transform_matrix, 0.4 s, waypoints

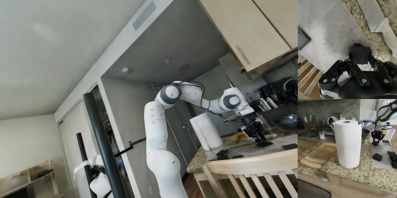R 608 -76 36, -1 0 -100, 100 -3 -1, 48. Camera -203 -599 346, 41 89 22, 87 -31 -38
matrix: 0.035 0.999 -0.007 0.608 0.999 -0.035 -0.003 -0.076 -0.003 -0.007 -1.000 0.036; gripper: 0.048

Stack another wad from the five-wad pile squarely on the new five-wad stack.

matrix: -0.186 0.983 -0.008 0.539 0.983 0.186 0.001 -0.062 0.002 -0.008 -1.000 0.056; gripper: 0.038
